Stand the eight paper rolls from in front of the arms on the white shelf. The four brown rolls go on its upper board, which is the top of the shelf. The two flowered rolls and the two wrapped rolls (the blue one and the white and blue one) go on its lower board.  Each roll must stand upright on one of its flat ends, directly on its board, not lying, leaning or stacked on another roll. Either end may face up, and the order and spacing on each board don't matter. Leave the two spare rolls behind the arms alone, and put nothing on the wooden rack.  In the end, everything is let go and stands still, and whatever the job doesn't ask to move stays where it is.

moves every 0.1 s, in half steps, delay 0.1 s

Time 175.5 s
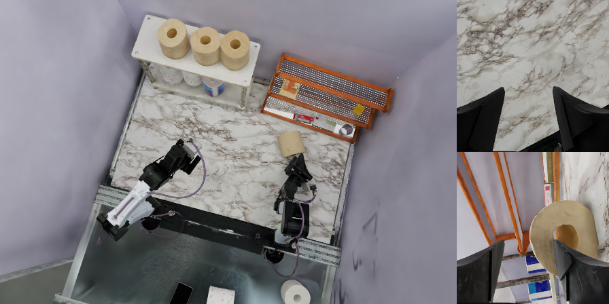C580 R588855306559510580486599497069 L463824303548571552571503430066

R498524500492500499500
R498524500492500499500
R498520500492500499500
R498512500
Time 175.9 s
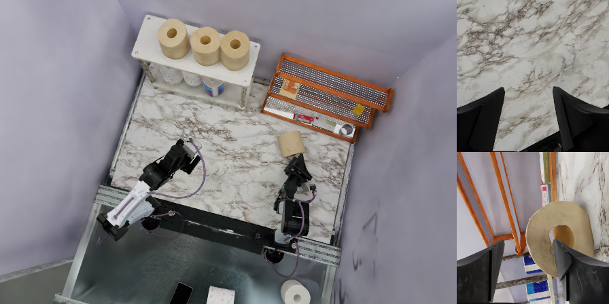C580 R588857306559512580486599496069 L463823303548570552571503430066

R498504500
R498504500
hold
hold
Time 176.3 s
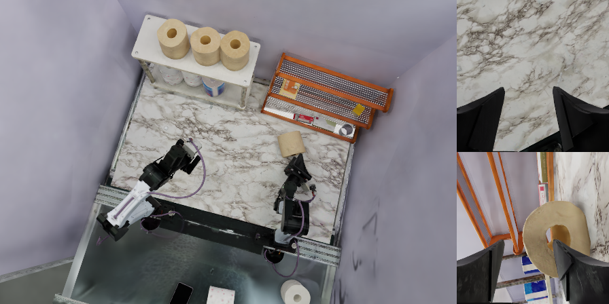C580 R587857306559512580486599495069 L463823303548570552571503430066

hold
hold
R503504507
R502506514
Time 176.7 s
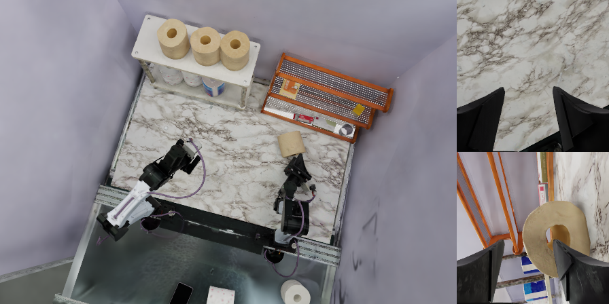C580 R587857306559512580487599494069 L463823303548570552571503430066

R505506523
R504508525
R506508527
R508512529
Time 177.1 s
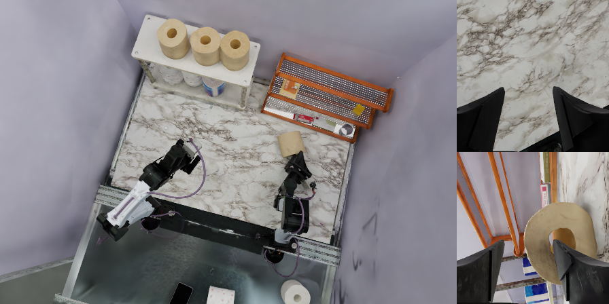C580 R588857310559511580487599496069 L463823303548570552571503430066

R508514527
R508516527
R507512521
R505510519
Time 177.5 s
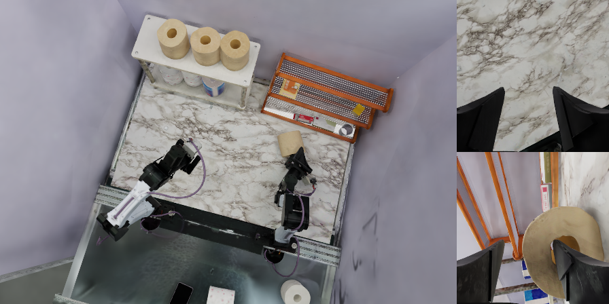C580 R589858315559511580487599495069 L463823303548570552571503430066

R503510510
R501508504
R502508500
R502508500
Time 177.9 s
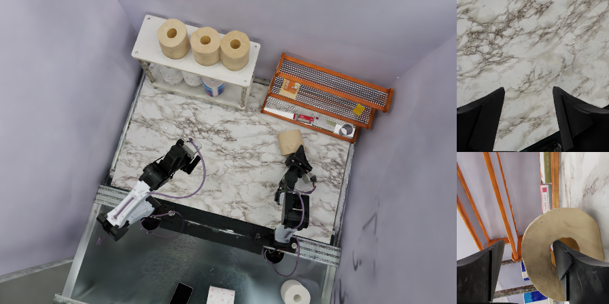C580 R589858316559512580487599495069 L463823303548570552572503430066

R502506500
R502506500
R502506500
R502504500
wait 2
